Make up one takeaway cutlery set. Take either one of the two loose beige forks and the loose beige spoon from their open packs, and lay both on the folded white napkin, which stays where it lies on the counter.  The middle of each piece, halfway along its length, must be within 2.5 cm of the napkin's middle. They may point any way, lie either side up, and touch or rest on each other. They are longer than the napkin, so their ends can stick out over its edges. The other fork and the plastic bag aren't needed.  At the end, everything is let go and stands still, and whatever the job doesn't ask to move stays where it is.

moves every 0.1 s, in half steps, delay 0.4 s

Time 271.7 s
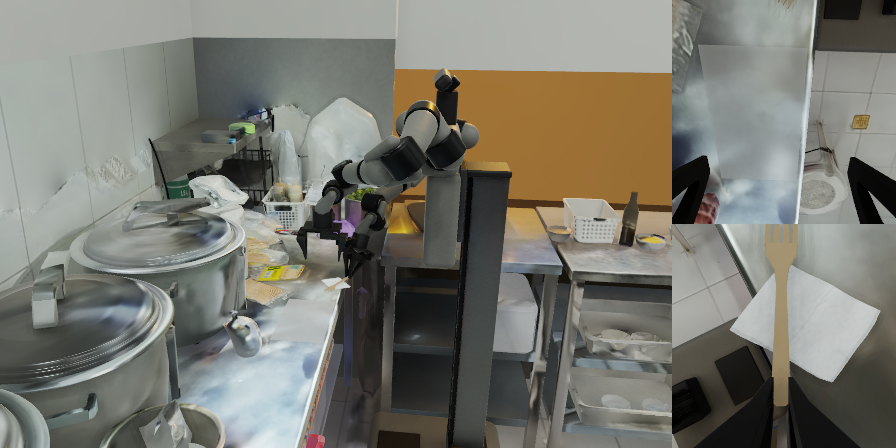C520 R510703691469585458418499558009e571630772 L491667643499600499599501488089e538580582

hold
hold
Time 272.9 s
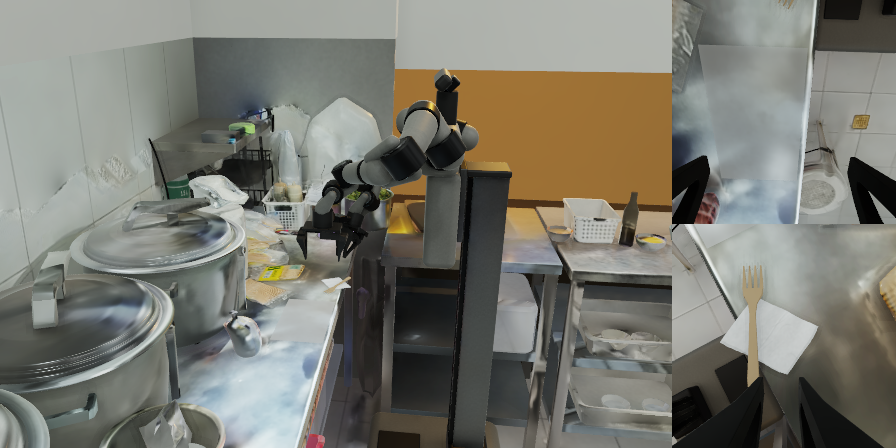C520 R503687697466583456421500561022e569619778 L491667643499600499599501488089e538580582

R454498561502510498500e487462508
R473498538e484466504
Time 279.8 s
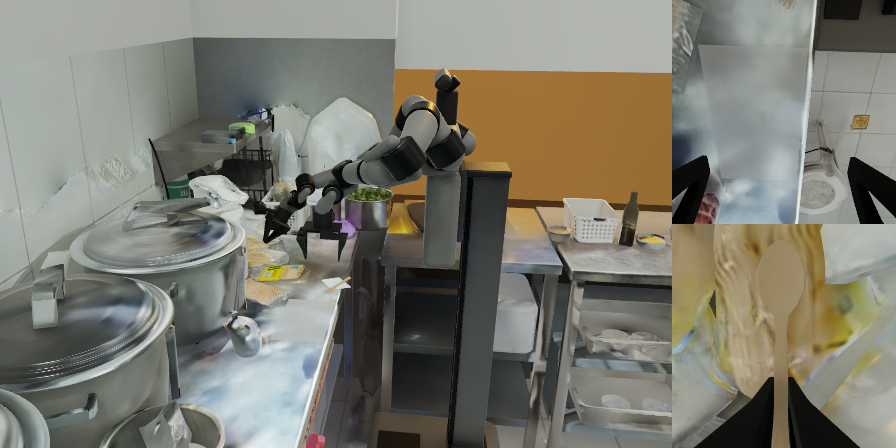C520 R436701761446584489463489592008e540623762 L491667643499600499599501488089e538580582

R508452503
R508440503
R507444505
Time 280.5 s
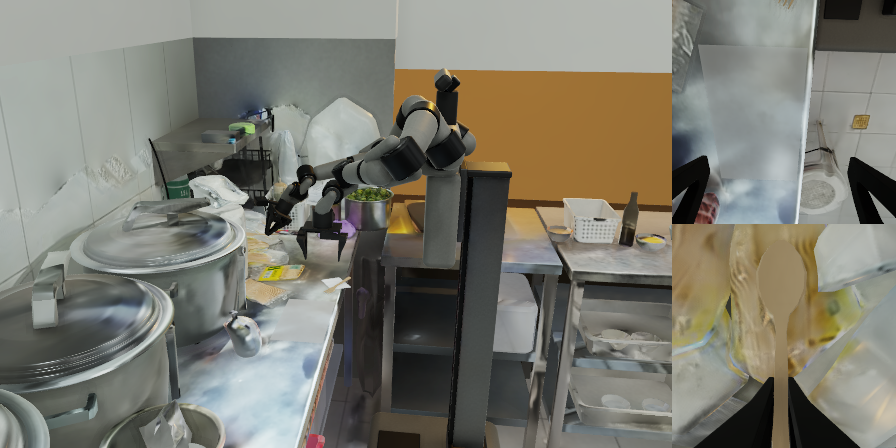C520 R438692761447584489464489593008e543619767 L491667643499600499599501488089e538580582

hold
hold
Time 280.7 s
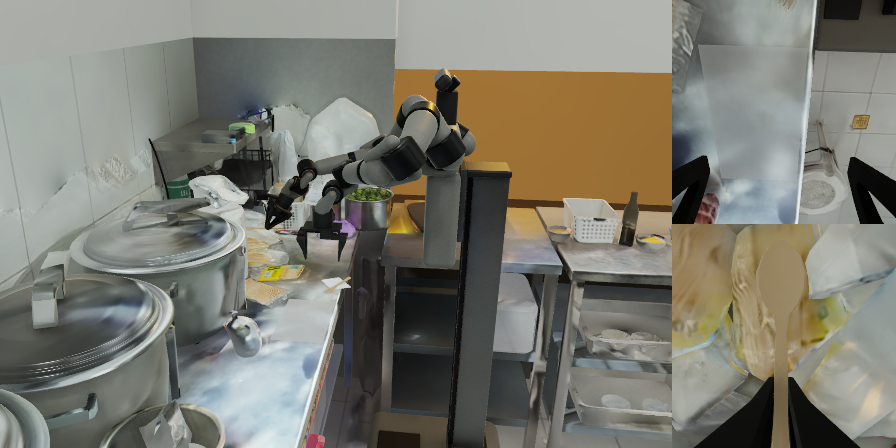C520 R438688761446584489464489593008e544617768 L491667643499600499599501488089e538580582

hold
hold
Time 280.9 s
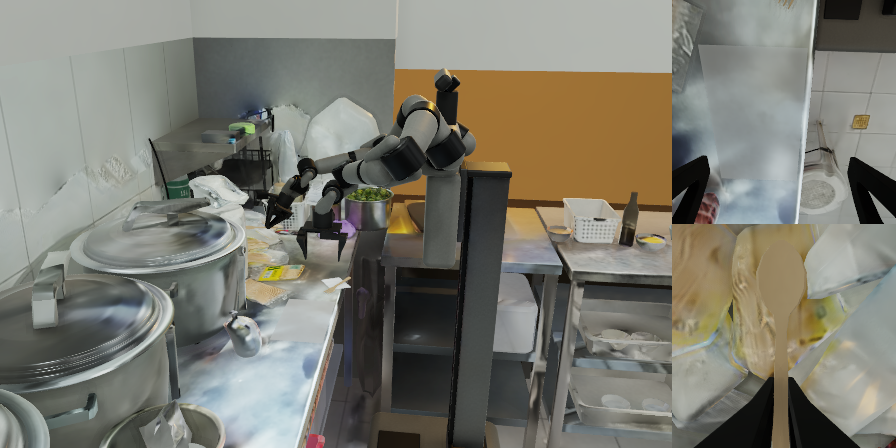C520 R438687761446584489464489593008e544617769 L491667643499600499599501488089e538580582

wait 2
R517500479500496498500
R535500461500492498500
R547502447498488498500
R554506452499488496500
R554506454499488496500
R532502471500492498500
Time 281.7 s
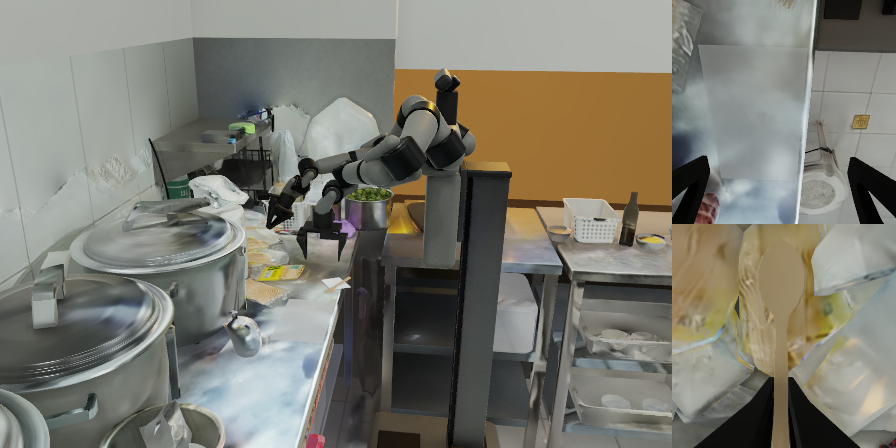C520 R440687758447584488462489592008e546617770 L491667643499600499599501488089e538580582

R532502471500492498500
R541500460500490498500
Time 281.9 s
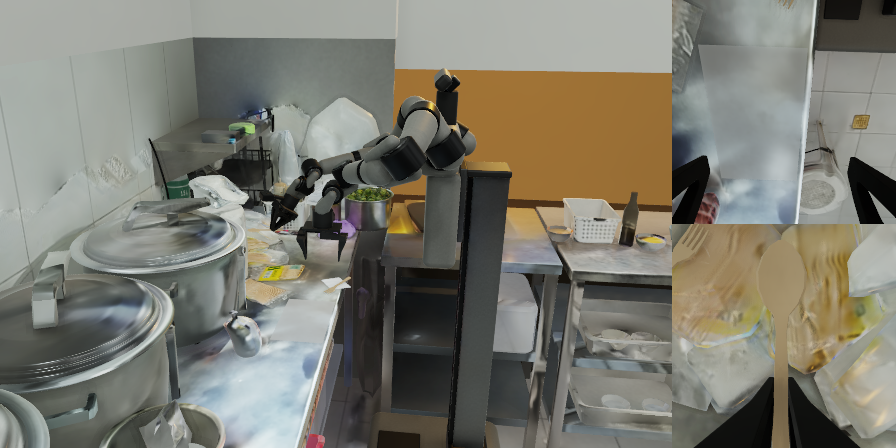C520 R444687753447584486459490590008e548617771 L491667643499600499599501488089e538580582

R553502444499488496500
R537504462499492496500
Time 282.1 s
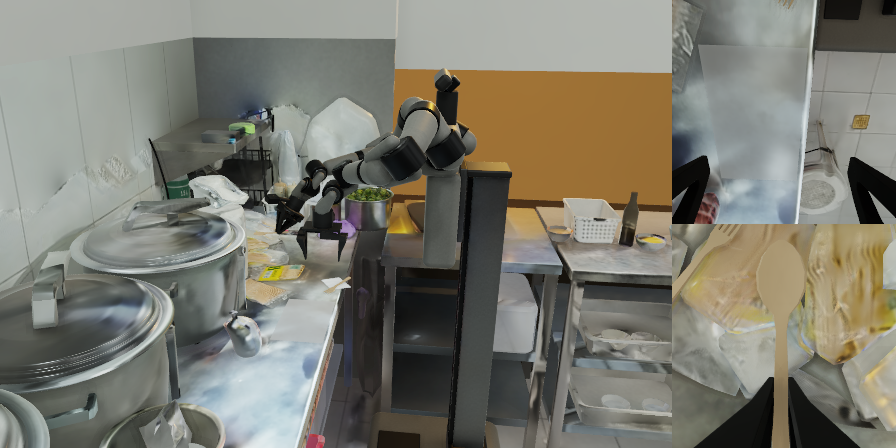C520 R450687747450585482454491588008e551616773 L491667643499600499599501488089e538580582

R533502465500492498500
R541502462500490498500
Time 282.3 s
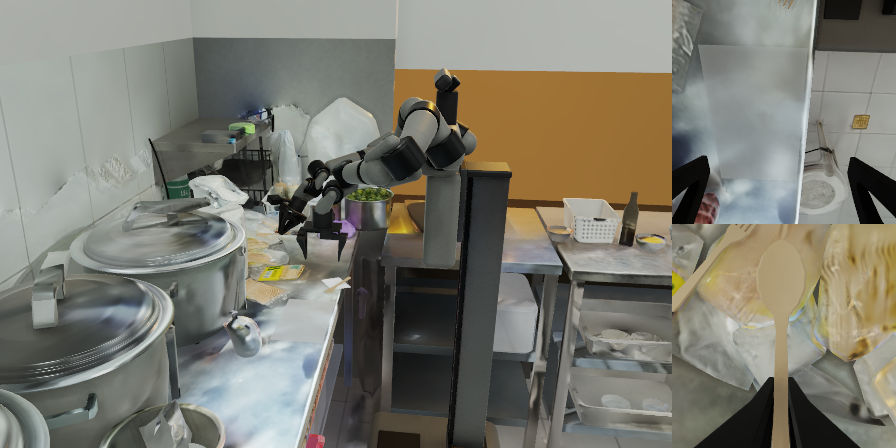C520 R452687746450585482452490587008e552616774 L491667643499600499599501488089e538580582

R553502446499488496500
R537504462499492496500
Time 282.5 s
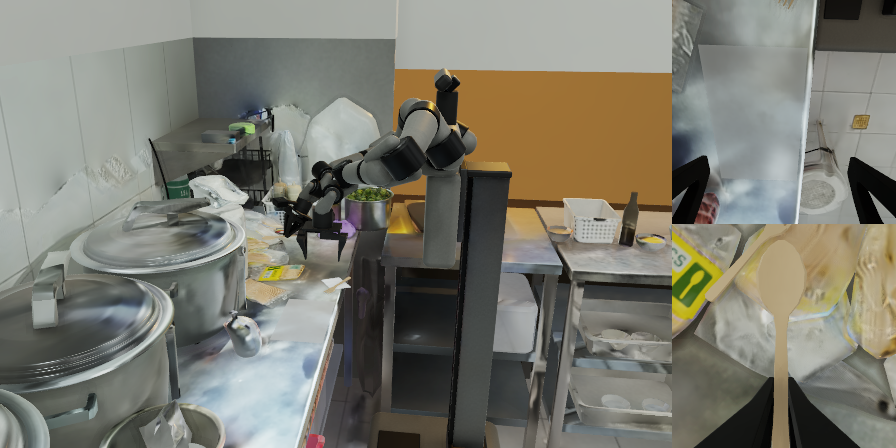C520 R458687738453585479447492585008e554615775 L491667643499600499599501488089e538580582

R533500463500492498500
R540498458499490496500
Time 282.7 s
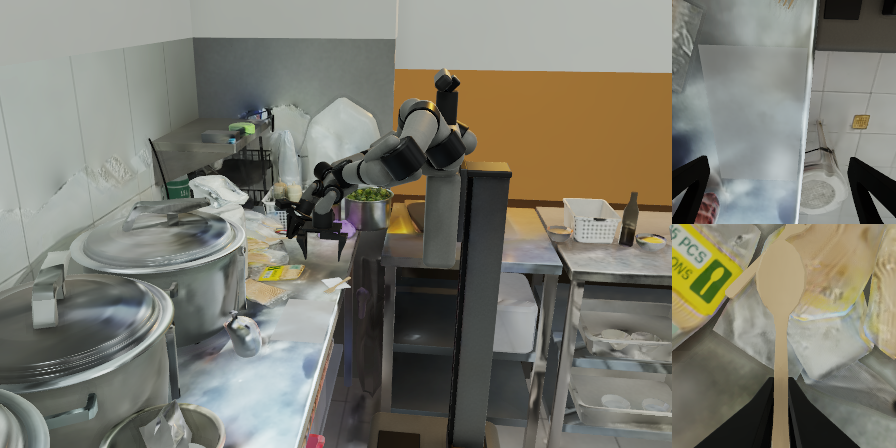C520 R461687736453586478445492583008e555615776 L491667643499600499599501488089e538580582

R551502444499488494500
R533502461500492498500
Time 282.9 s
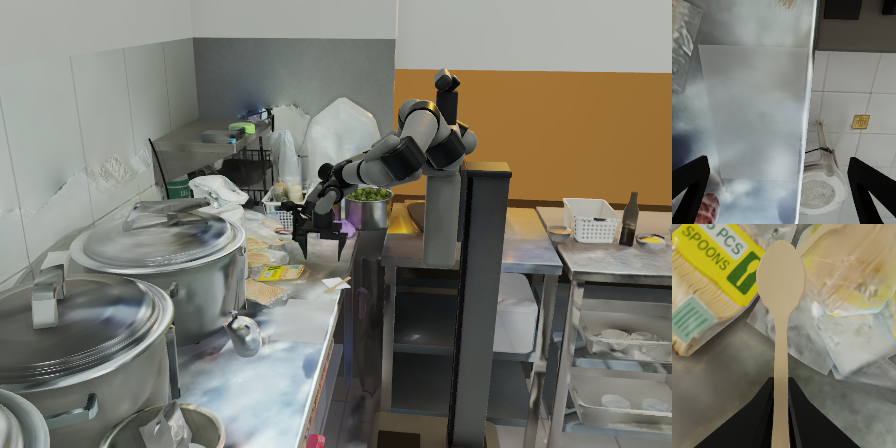C520 R466688729456586475441493581008e557615776 L491667643499600499599501488089e538580582

R531500463500492498500
R540500454501490496500
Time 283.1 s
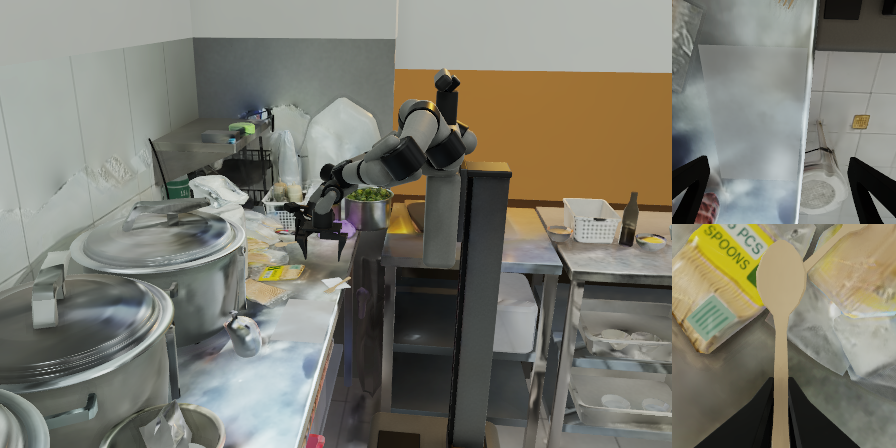C520 R469688727457587475439493579009e557615776 L491667643499600499599501488089e538580582

R550500442501486496500
R531498461500490498500
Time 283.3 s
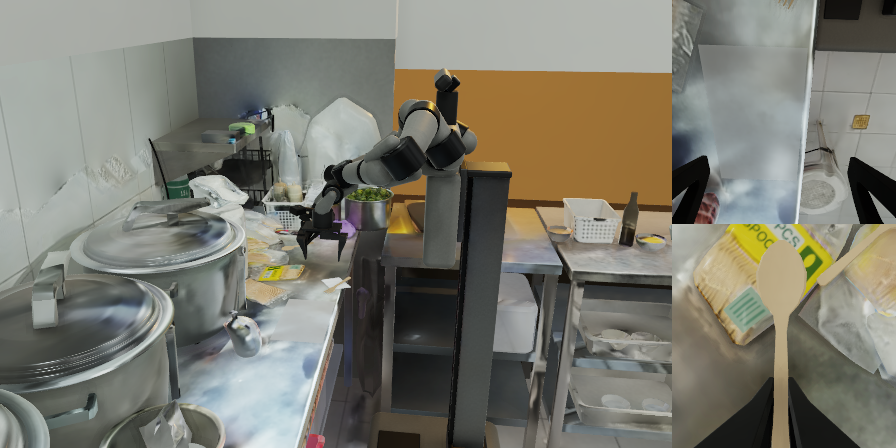C520 R474688721460588473436494577009e558615777 L491667643499600499599501488089e538580582

R531498461500492498500
R536498454502490498500e503524492
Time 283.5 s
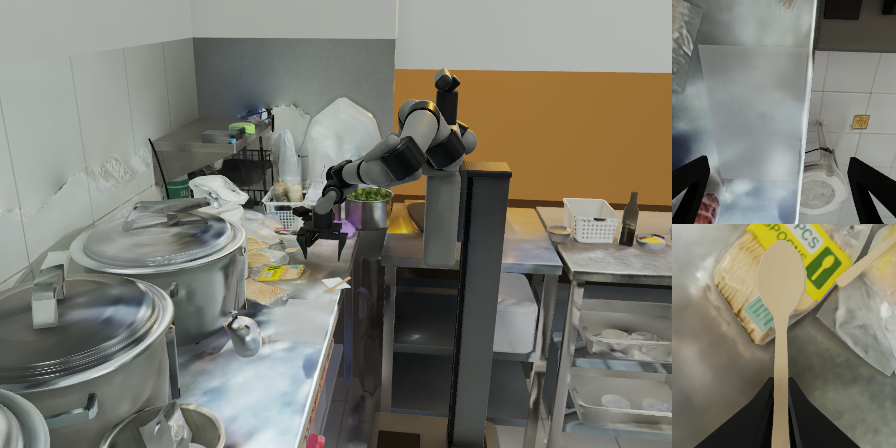C520 R478688718462588472434495575009e558616776 L491667643499600499599501488089e538580582

R550498438499486496500e502530488
R534500455498490498500
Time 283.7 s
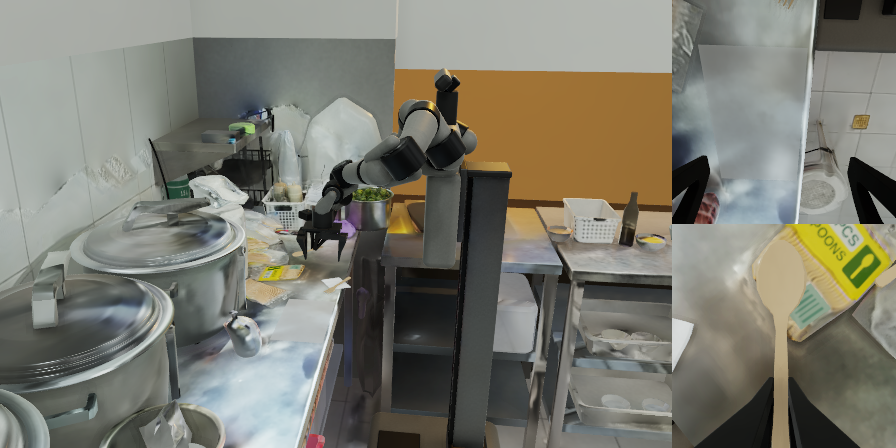C520 R483689712465589471430496572009e558616776 L491667643499600499599501488089e538580582

R531502461500492498500
R534504455502490498500
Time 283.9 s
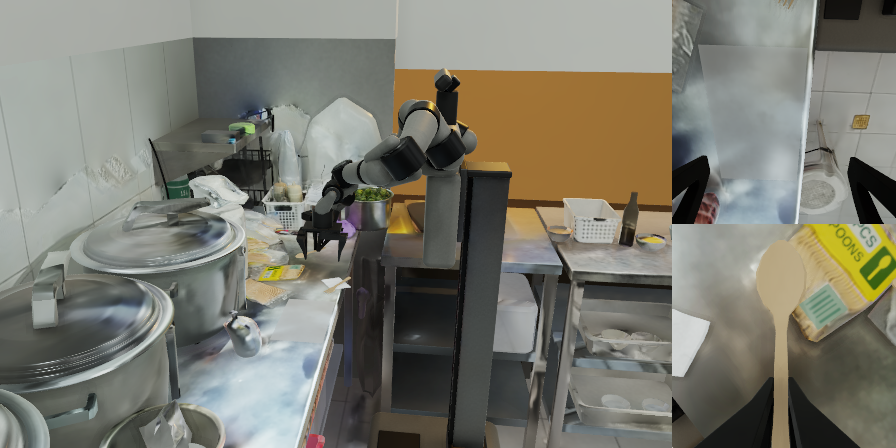C520 R486688709466590471429496570009e558617775 L491667643499600499599501488089e538580582

R548506439499486496500
R527502460500492498500
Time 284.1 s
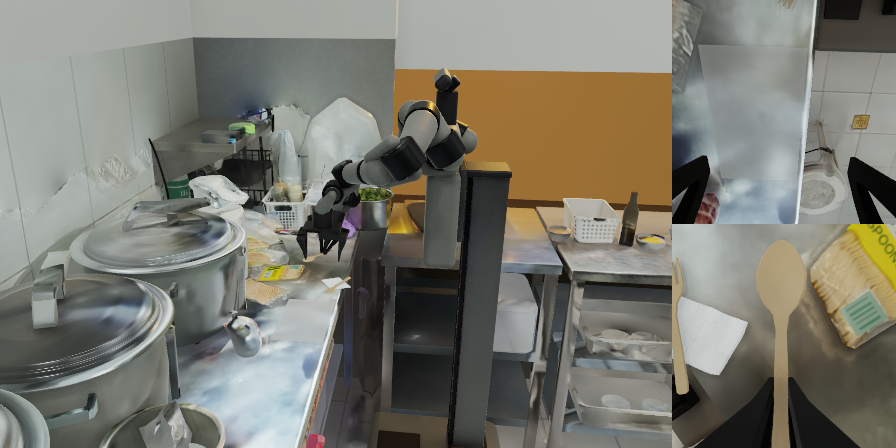C520 R491689703470590469425498566009e558620774 L491667643499600499599501488089e538580582

R511520480
R506534487500498502500
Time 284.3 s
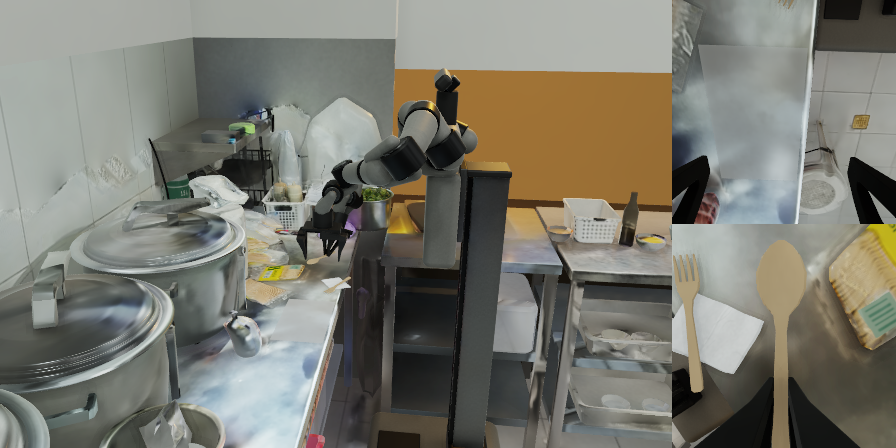C520 R494689700471591469424498565009e558621773 L491667643499600499599501488089e538580582

R512542484
R510532486500498498500e510530486
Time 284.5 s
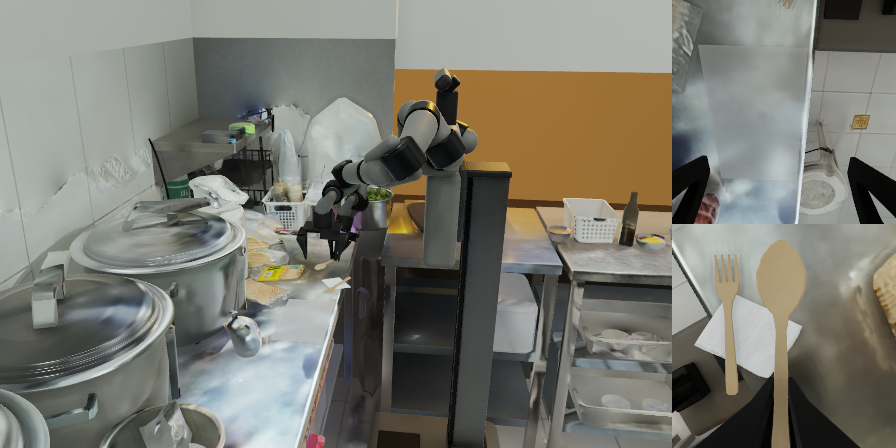C520 R499690694475591467421500561009e558624772 L491667643499600499599501488089e538580582

R501522490e510528486
R501522494
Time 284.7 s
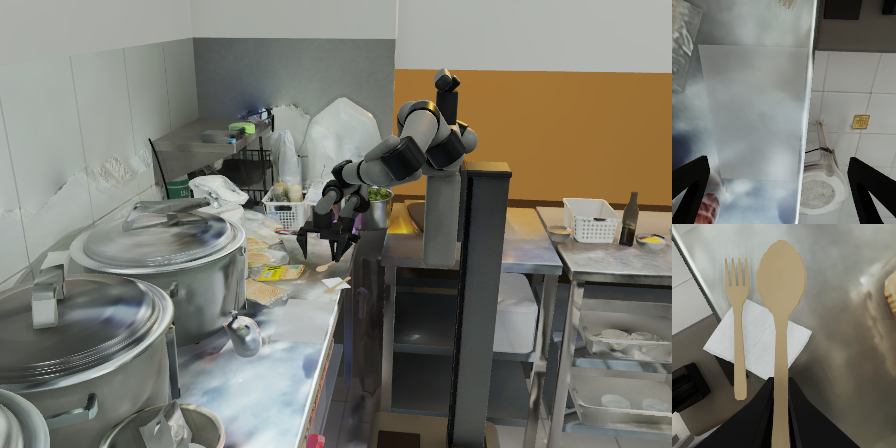C520 R499690693474591468420499560009e557625771 L491667643499600499599501488089e538580582

R499518496
R498516498
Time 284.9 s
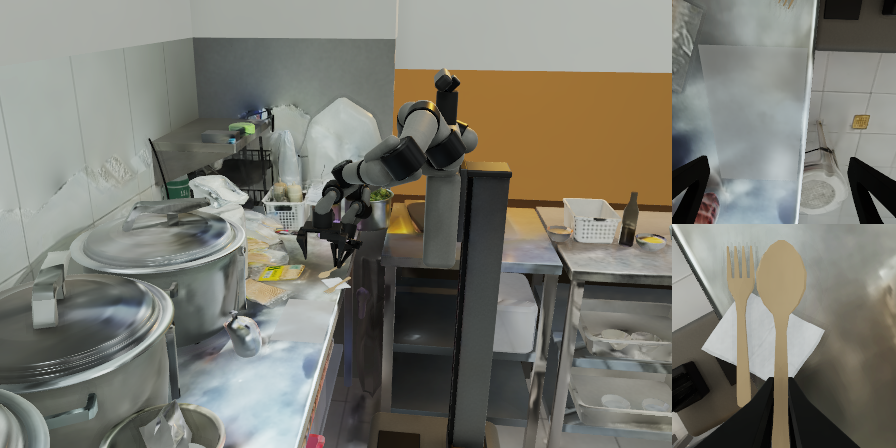C520 R501696692475591468420499560009e558627769 L491667643499600499599501488089e538580582

R499512496
R499512494
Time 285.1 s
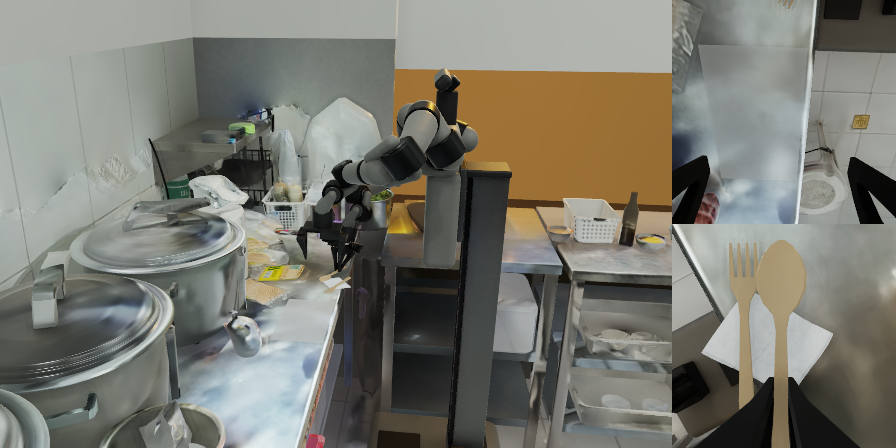C520 R502698691475591468419499559009e559630768 L491667643499600499599501488089e538580582

R499512496e511516494
R499512496e513518494
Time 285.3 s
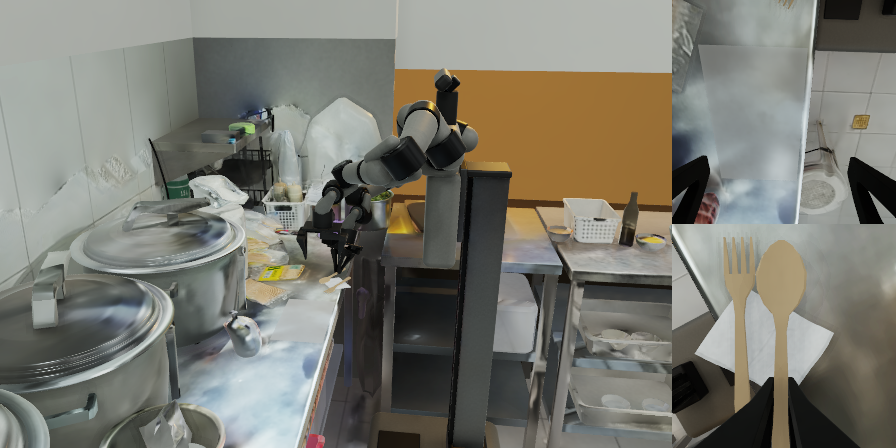C520 R501700692475592469420499560009e559630768 L491667643499600499599501488089e538580582

R501510496
R499502494
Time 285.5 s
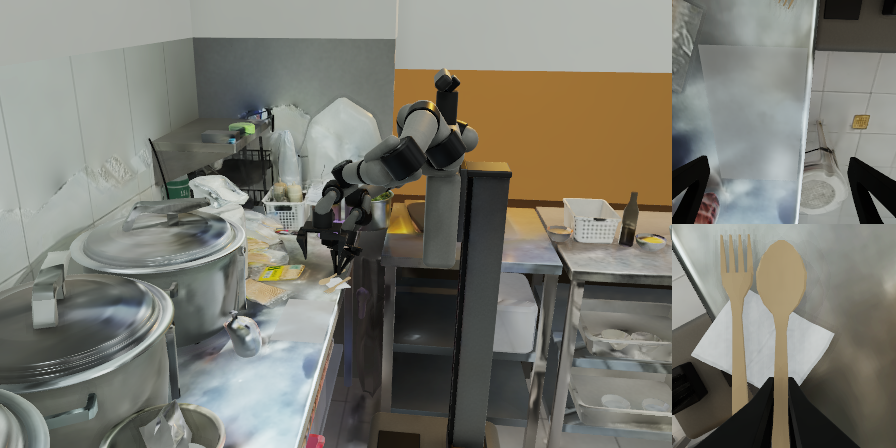C520 R501701691475592468420499560009e559631768 L491667643499600499599501488089e538580582

hold
hold
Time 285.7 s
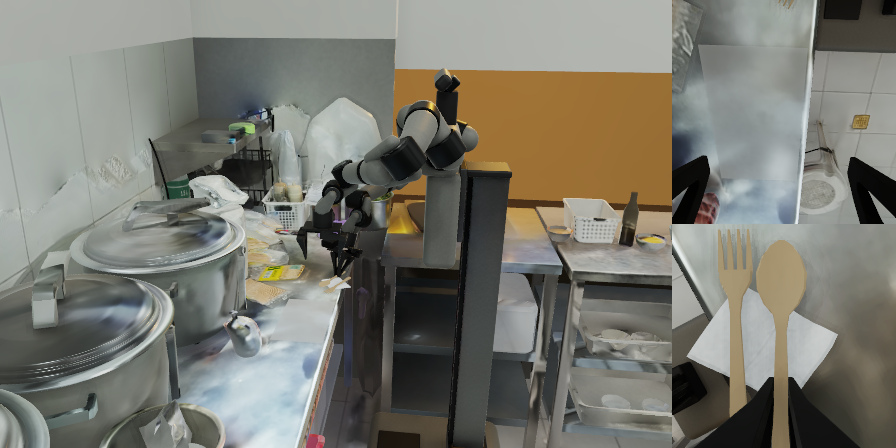C520 R501703692475592469420499560009e560632767 L491667643499600499599501488089e538580582

hold
R498500498498500500515
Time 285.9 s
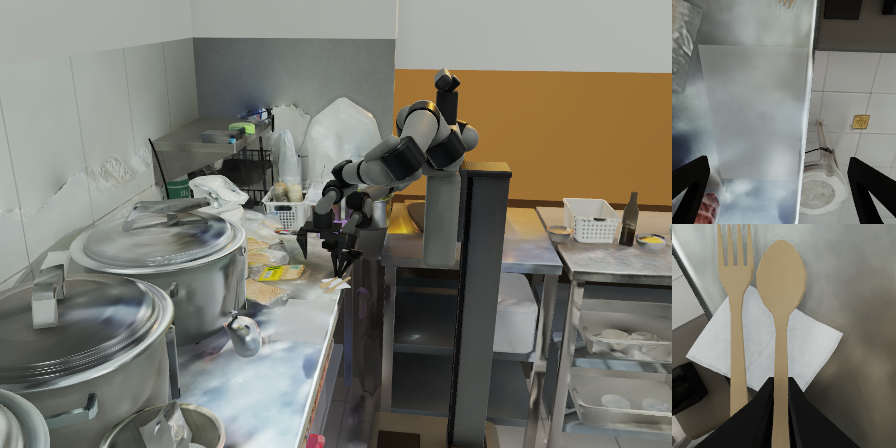C520 R502704691475592468420499560009e561633767 L491667643499600499599501488089e538580582

R498500498498500500515
R500500500500500500509
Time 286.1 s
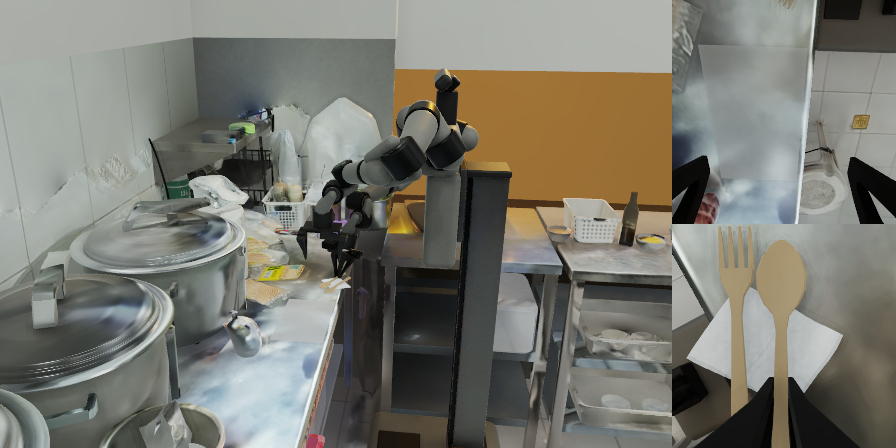C520 R501703691475591468420499559009e561633767 L491667643499600499599501488089e538580582

hold
hold
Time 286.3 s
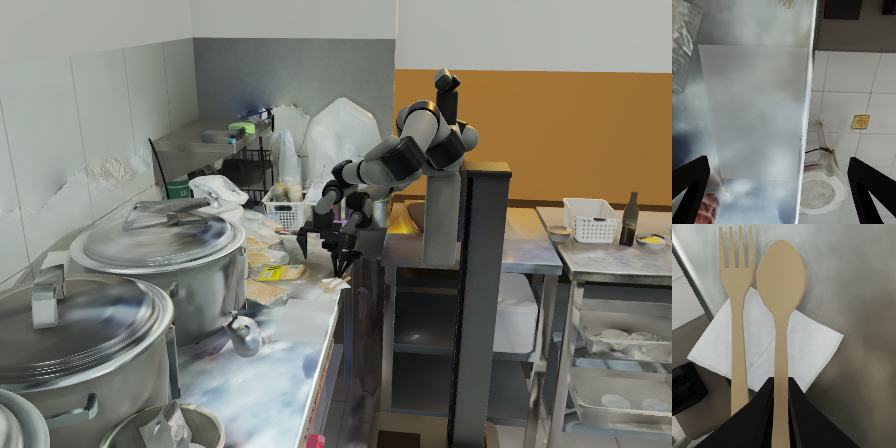C520 R502703691476591468419499559011e561633767 L491667643499600499599501488089e538580582

hold
R498478500498500502500
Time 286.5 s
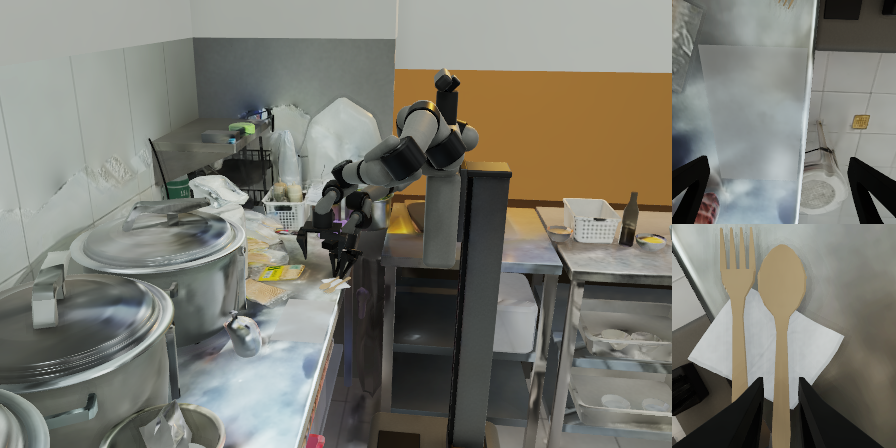C520 R501703691476591468419500559022e561633767 L491667643499600499599501488089e538580582

R498458500
R499428508496498503500
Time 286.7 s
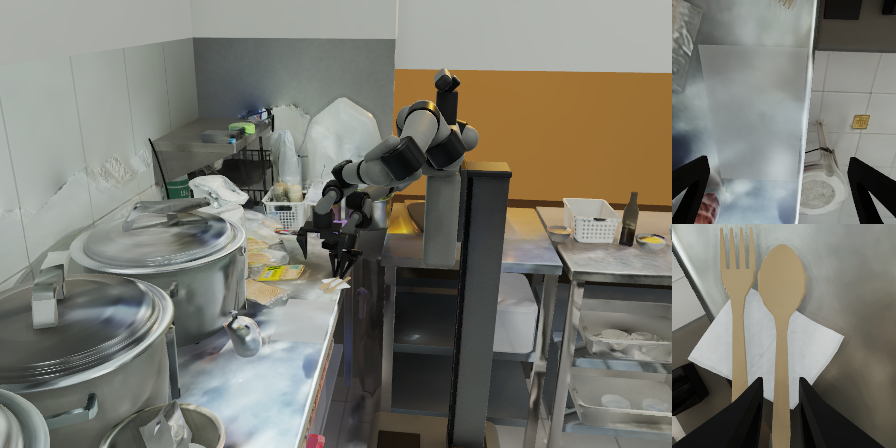C520 R501703691476591468419500559022e561633767 L491667643499600499599501488089e538580582

R499412518496496503500
R493410539497492505515
R495418551499486504515
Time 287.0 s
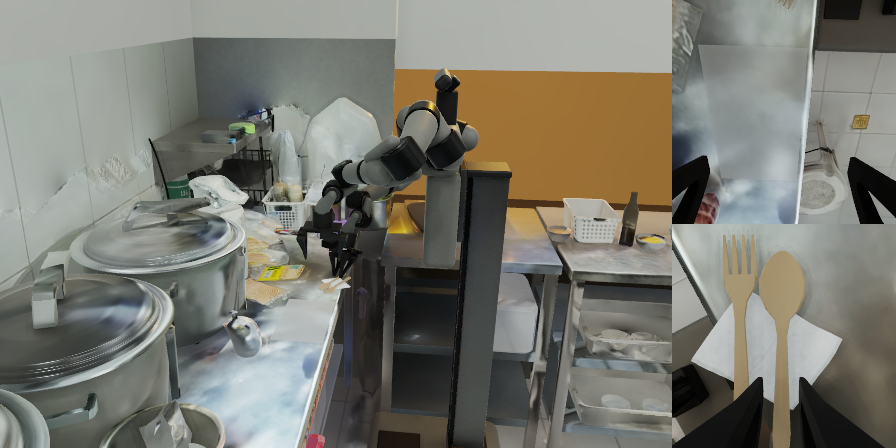C520 R501701690475591466419500559022e561633767 L491667643499600499599501488089e538580582

R497438553500488502516
R496450543498490502509
